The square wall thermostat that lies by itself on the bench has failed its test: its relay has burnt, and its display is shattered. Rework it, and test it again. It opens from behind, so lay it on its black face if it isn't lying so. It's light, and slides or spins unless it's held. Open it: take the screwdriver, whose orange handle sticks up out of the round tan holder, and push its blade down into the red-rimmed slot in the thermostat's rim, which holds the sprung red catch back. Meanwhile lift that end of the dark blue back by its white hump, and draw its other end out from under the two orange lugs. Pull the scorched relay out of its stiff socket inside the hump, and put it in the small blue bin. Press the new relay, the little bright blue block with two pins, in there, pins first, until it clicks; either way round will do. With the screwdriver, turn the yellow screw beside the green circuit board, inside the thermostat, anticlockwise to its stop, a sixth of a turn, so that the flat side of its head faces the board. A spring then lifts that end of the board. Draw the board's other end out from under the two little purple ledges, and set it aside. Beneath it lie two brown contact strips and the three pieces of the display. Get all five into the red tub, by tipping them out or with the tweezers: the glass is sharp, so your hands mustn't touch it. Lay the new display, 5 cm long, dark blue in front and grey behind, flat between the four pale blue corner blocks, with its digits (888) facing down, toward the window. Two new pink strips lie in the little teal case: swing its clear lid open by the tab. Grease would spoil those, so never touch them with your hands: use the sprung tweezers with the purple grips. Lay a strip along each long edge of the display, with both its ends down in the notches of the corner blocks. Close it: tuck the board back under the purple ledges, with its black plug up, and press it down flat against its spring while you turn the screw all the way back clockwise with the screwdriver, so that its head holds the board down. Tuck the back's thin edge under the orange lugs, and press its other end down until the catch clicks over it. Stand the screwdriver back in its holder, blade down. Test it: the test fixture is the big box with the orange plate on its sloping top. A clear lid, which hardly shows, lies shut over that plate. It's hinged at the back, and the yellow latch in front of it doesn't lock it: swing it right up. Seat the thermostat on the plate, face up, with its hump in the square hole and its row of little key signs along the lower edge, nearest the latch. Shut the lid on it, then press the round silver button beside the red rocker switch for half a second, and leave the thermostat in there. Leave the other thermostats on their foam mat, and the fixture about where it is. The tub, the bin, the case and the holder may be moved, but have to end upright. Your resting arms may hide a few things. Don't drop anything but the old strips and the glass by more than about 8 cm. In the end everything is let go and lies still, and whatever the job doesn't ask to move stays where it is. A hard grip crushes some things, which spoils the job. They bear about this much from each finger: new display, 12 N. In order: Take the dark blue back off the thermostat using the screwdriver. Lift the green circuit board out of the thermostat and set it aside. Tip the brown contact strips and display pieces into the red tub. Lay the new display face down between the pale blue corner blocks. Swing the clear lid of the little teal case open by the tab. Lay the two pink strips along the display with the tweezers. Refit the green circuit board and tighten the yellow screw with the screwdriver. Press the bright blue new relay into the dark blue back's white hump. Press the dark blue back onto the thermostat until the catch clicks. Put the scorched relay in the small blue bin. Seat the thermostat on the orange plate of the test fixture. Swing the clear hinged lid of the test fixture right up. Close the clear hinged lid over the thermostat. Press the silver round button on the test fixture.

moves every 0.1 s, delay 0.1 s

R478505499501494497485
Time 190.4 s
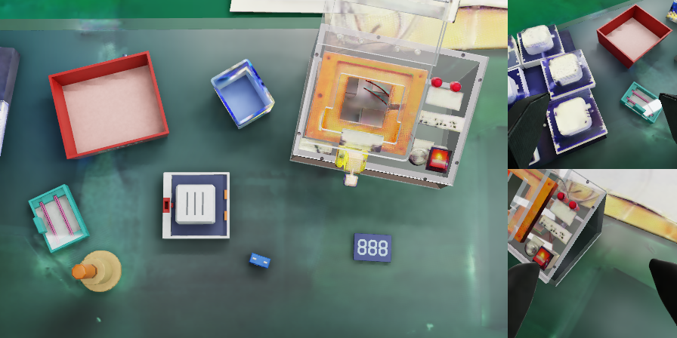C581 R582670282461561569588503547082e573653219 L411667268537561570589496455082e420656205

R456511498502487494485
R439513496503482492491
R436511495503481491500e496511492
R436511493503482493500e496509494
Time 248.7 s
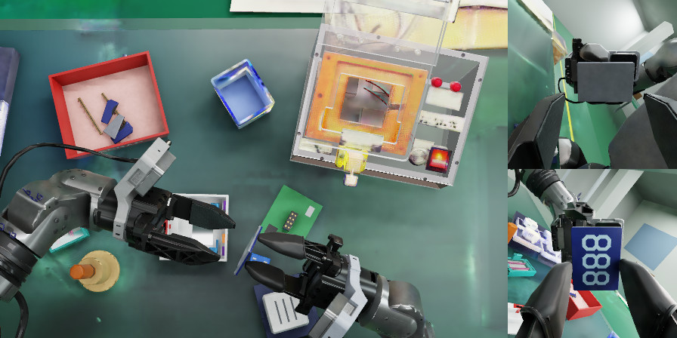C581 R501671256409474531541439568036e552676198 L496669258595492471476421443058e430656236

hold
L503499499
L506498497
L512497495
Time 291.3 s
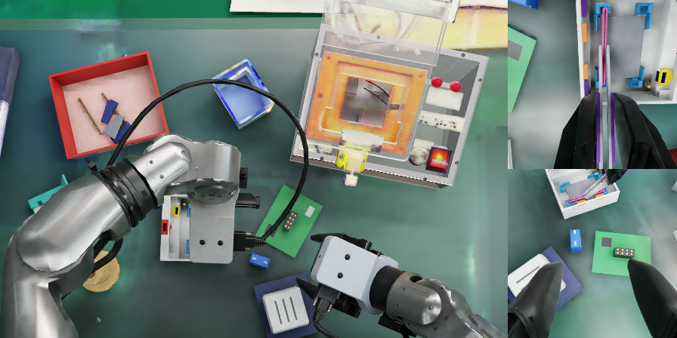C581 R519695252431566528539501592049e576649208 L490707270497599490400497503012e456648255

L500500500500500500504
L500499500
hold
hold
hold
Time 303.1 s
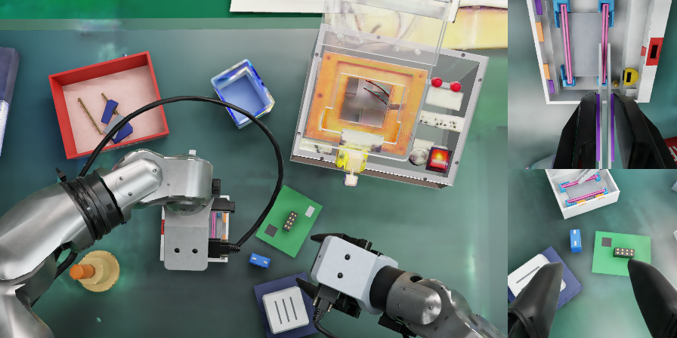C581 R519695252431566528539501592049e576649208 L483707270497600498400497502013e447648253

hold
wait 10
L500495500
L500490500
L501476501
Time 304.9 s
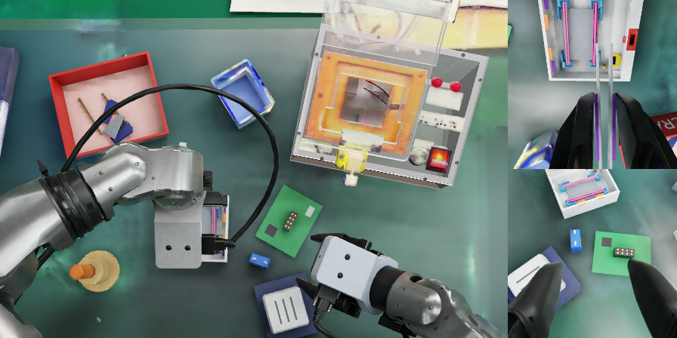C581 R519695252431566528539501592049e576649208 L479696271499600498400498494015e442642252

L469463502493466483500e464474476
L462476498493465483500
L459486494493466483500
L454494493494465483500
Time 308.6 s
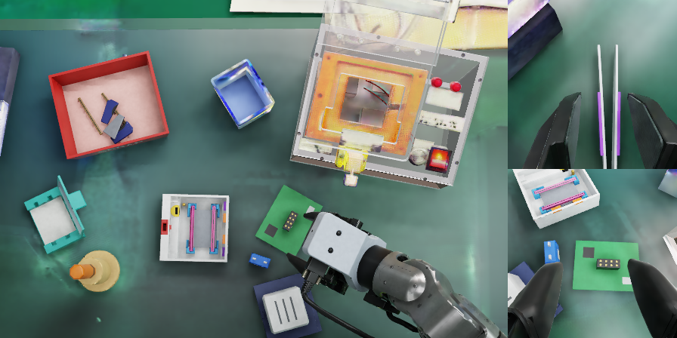C581 R517701260432564535546501589049e573657212 L407709245543583535564499423035e417648214

R503516507499503497500 L512496501486529502500
R503505501 L509503503484535506500
L502502500483535510500
L501498502484536512500
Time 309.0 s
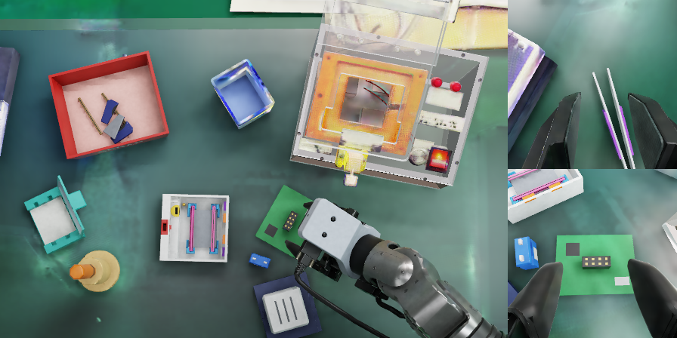C581 R517707263435567536550502587049e570661214 L411705249548587511535492407035e417644220

L502497504484536512500
L503494508485536514500
L504492510486536515500
L505489512488537515500
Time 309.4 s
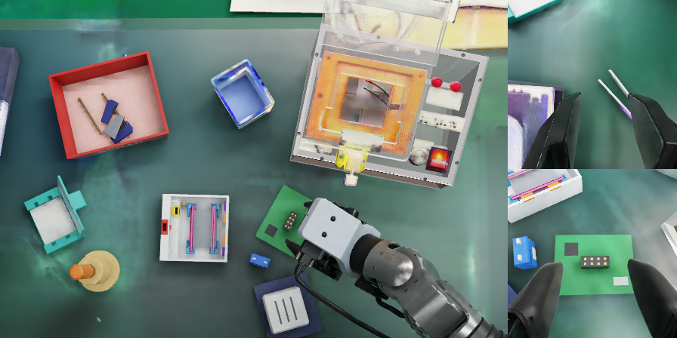C581 R517707263435567536550501587049e570661214 L413703253532593481496482402035e421644230

L508488515490537515500
L511484519492538515500
L513481522494538515500
L517479523497539514500
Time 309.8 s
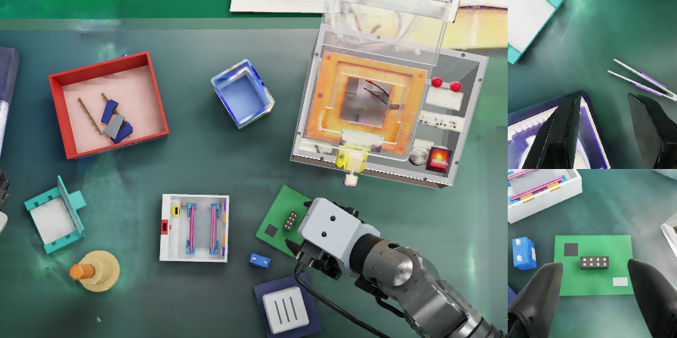C581 R517707263435567537550501587049e570661214 L417698259504594465459470414035e424638237

L520476525500539513500
L526473523504540509500
L530472521506540506500
L539473512508540500500
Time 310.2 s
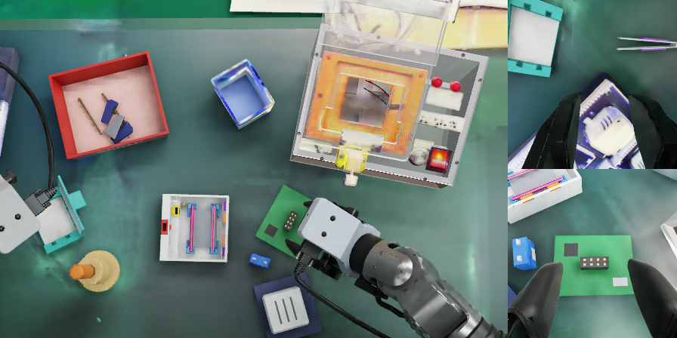C581 R517707263435567537550501587049e570661214 L424690265478593470430464439035e425632240

L546473507508540495500
L552478490506537488500e496479490
L557482479504536483500e496482489
L554492462499530481500
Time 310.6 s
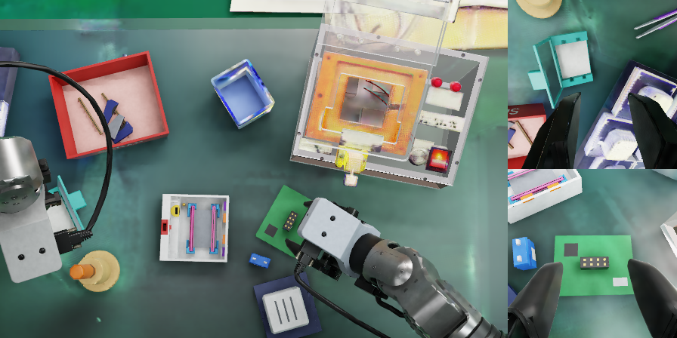C581 R517707263435567537550501587049e570661214 L438682263477596487408474472035e424626237

L554499454494527480500
L536498471496517486500
L520497489499509493500
L508496501502504498500
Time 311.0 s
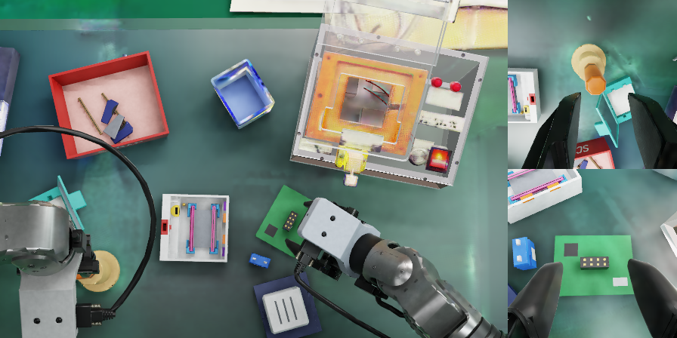C581 R517707263435567537550501587049e570661214 L451682249492598484400492497035e422624233

L505497503502503499500
L505497504502503499500
L504497505502502500500
L503497503
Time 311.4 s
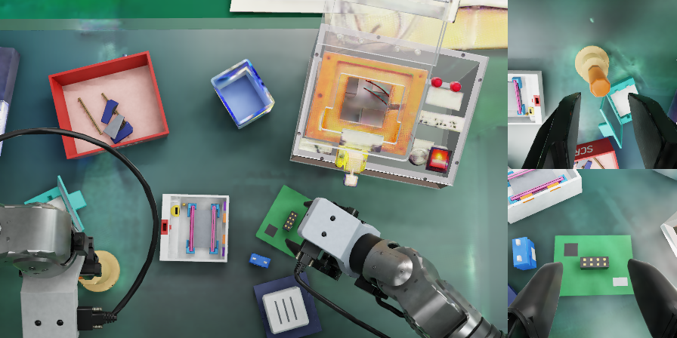C581 R517707263435567537550501587049e570661214 L452682249493598484400493498035e422624233

L502498503
L501499502
hold
hold
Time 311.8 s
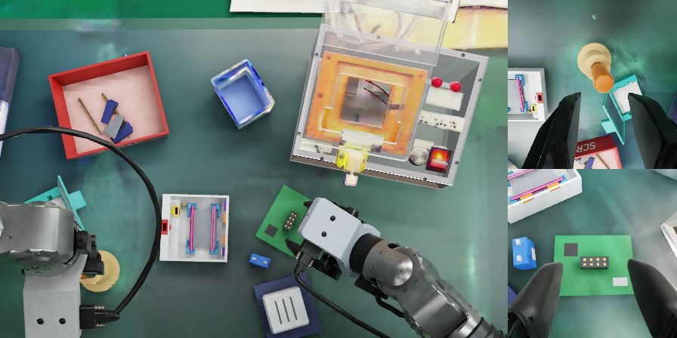C581 R517707263435567537550501587049e570661214 L452681250493599485400493499035e422624233

hold
R499504501500500501495 L499511499505501498495
R498509502500500501495 L498522497510502496495
R495515503501499501494 L496531497514502496500
R493519503501499500494 L498532500515502496500
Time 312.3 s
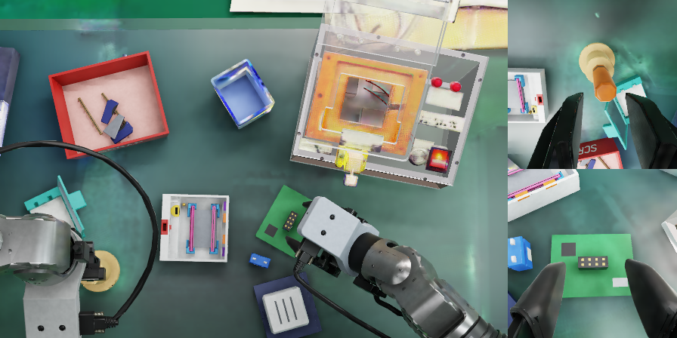C581 R517709264435566537550501586044e569662214 L452686248497599490400497498031e421625231

R494517502 L499521501510502497500
R496513501 L498511501505502499500
R498506500 L498503500
R499502500 L498503498
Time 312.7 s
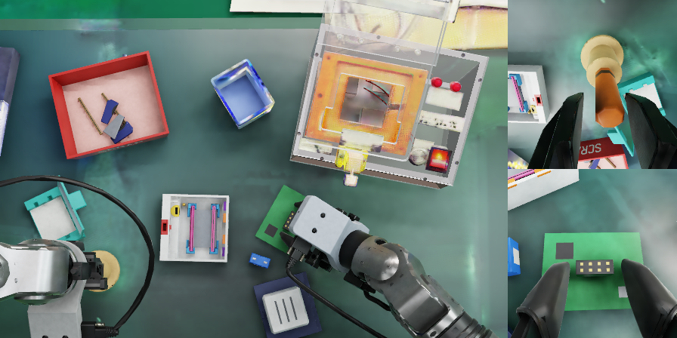C581 R515714265435566537550501587039e567665215 L452692249501600501400501500031e420626229

L498503497
L498503497
L498502498
hold
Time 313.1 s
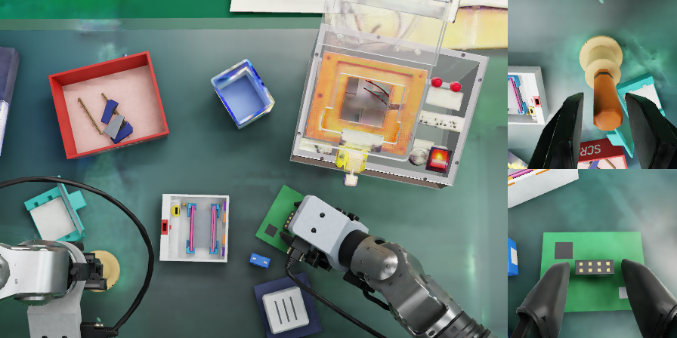C581 R515715265435566537550500587039e567665215 L452692249501600501400501500031e419626229

hold
R499500499500500500462 L499500499500500500469
R500500499500500500462 L500500500500500500469
R500500500500500500476 L500500500500500500483
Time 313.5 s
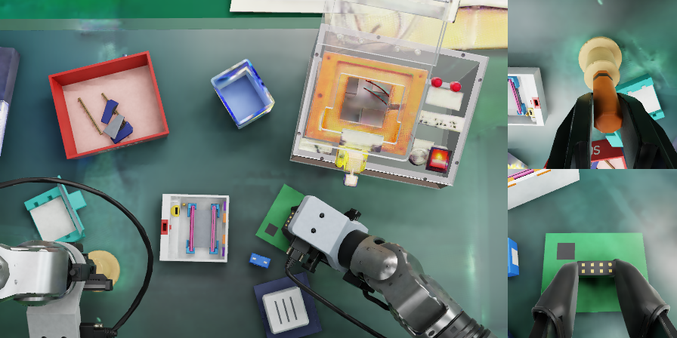C581 R515715265435566537550500587026e567665215 L452692249501600501400501500017e419626229

R500500499500500500476 L501500500500500500484
R500500499500500500476 L500500500500500500484
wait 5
R500485500 L501490501496500502490
R499469500 L502480503493500503490
R491452499502496501490 L505473506489499503490
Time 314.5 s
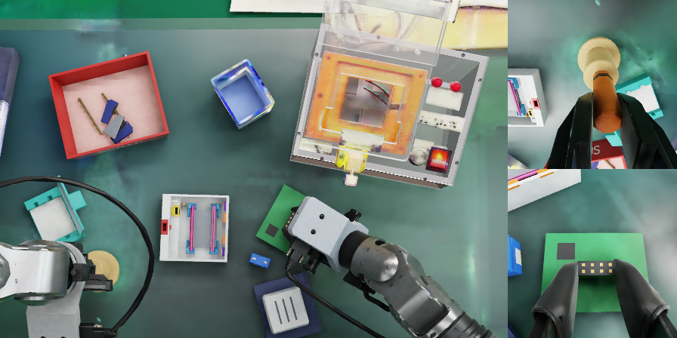C581 R515712265435567537549499587026e567664216 L452691249499600499400499501017e420626230

R481444497503491503490 L505472507488499504490
R473441496506487503490 L506472508488499503490
R469443493506485503490 L506471509490498502490
R460461494504479505490 L505471509493498501490
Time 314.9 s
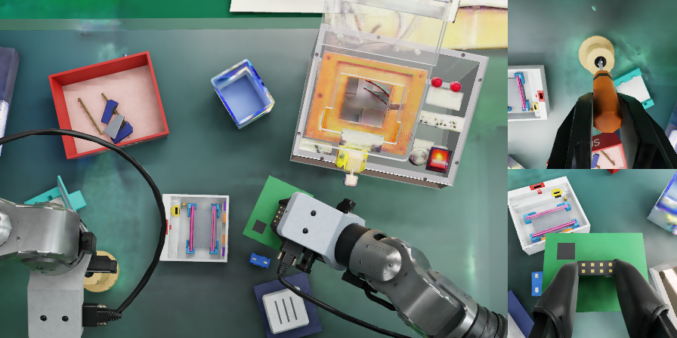C581 R509693266430563534539494592026e569660221 L453682251492599487400492502017e423624235

R453480495502473507490 L505470508495498500490
R456517495495475508490 L512485512500487497490
R463542497491480507490 L520500517504476495490
R470557492485486504490 L525510522507467494490e506497507
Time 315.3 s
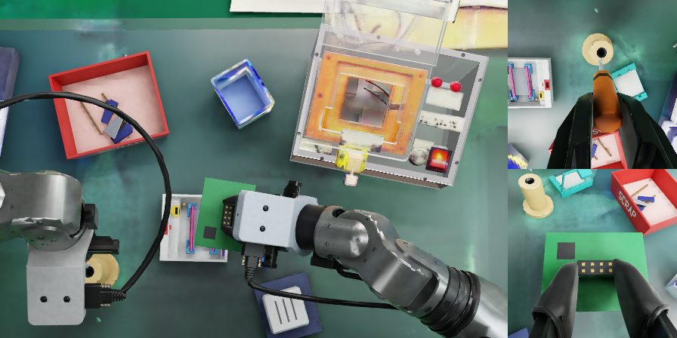C581 R493689265417555512512496599026e563661232 L456675255493598482400492495017e426622238

R472557488483489502490 L526512524509465494490e506497508
R484537491489493500490 L524513525509465494490
R494517497495497499490 L524514524509465494490
R500502502 L523518524509467494490
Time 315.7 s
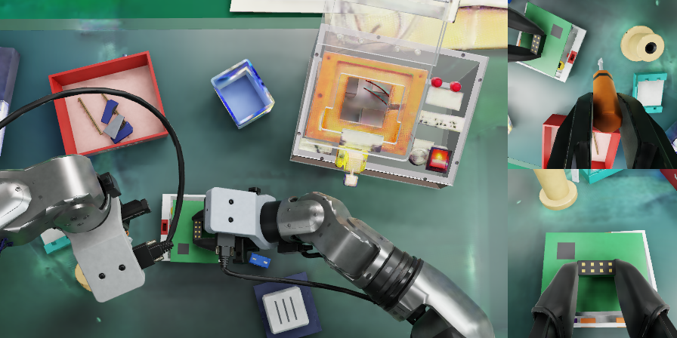C581 R485705261415553494501513599026e554668234 L465680262506599490410501456017e428622241

R498498502 L521522521508469495490
R498498502 L513515515506480497490
R498497502 L505505509504490499490
R498498501 L501498505502497499490
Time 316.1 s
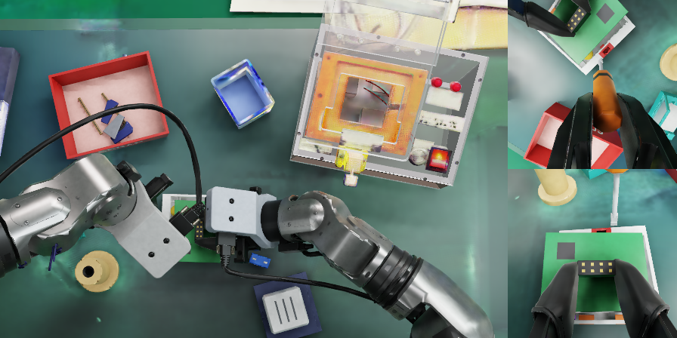C581 R485706261416553493501513599026e554668234 L471687267512599500427509432017e430625244

R499498500 L502497503
R499499500 L502497503
L502497502
L502497503
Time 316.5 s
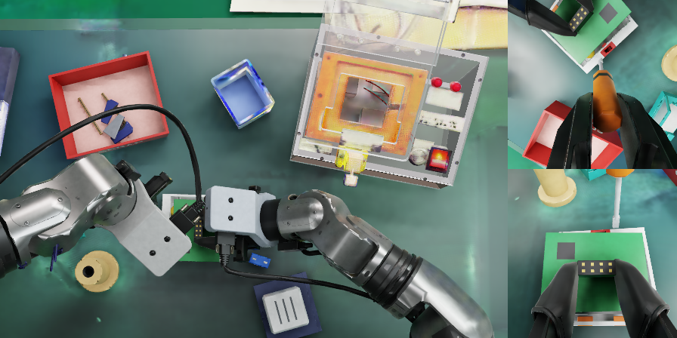C581 R485705262416553493500513599026e553668235 L471687267512599500428509431017e430625244

L502497503
L501498502
L501498501
hold
